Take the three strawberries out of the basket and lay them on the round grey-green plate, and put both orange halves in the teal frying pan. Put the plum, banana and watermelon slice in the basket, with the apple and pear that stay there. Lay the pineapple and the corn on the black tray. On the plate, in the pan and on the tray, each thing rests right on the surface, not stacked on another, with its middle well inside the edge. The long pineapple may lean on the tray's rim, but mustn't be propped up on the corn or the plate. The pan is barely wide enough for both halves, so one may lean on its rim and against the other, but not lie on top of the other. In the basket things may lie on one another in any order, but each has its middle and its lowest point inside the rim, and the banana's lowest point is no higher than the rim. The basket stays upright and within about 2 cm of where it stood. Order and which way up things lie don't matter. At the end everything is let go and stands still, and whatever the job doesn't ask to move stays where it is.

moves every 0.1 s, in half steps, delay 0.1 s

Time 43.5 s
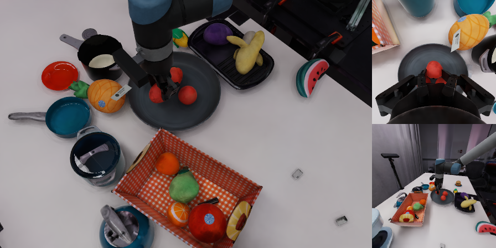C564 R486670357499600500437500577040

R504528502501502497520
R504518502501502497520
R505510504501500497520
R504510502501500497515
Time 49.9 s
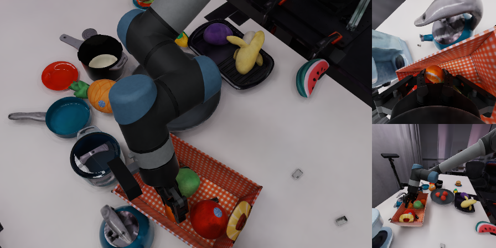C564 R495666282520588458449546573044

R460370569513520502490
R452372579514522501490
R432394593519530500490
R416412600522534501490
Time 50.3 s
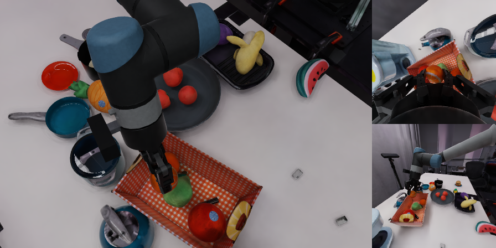C564 R488644293515592462458540582044

R396456606524538502490
R386482605524538502490
R381522601524536502490
R382544595522534501490
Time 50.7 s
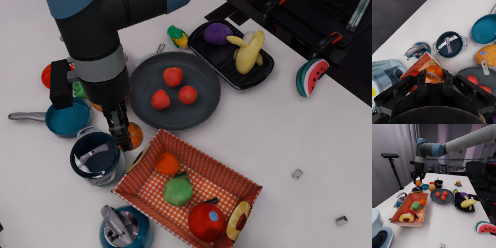C564 R470637312507596474478527594044

R382562591522532501490
R384566590519530500490
R384570590518526499490
R385572589513522499490
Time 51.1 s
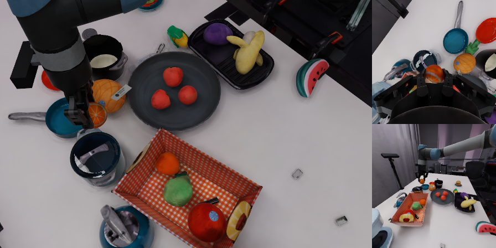C564 R449646328502599486497514599044

R388578585514522501490
R391584583514522501490
R412588570514522501490
R429588557513520499490
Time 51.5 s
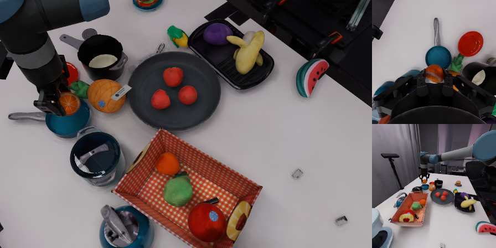C564 R429660343500600494511506599044

R463576532509514499490
R482562516506508499490
R498548504
R499542503
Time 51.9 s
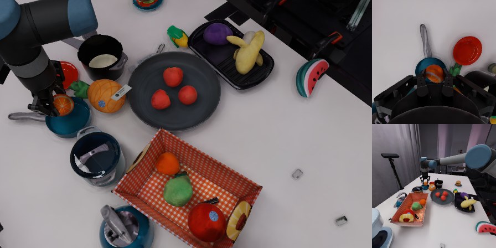C564 R423672348500600499518501598044

R500526500500500500515
R501514502500500500515
R501508502502500499515
R501506502502500499510
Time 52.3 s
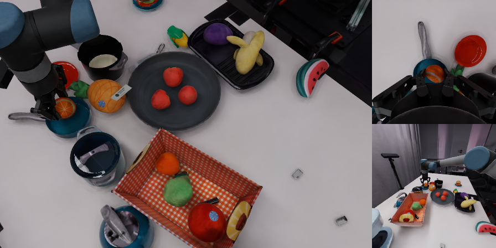C564 R422675348500600499519501598054

R501506502
R500506500
R500504500
hold
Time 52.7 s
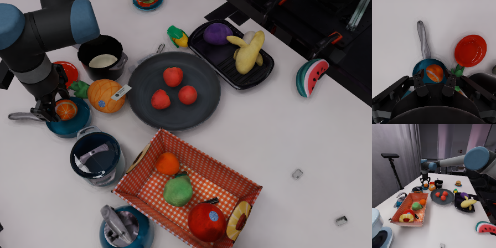C564 R422676349500600500519500598059

hold
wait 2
R500486500
R500468500
R510438494499486498507
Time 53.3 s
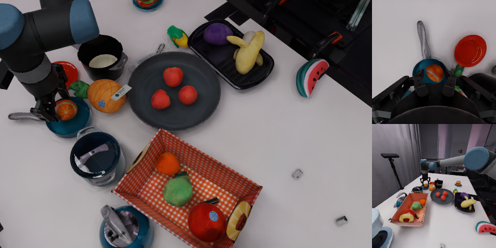C564 R423675349501600500519500598059

R518416487500472496507
R548408464498452492506
R571412447498444489500
R586430438497442490500
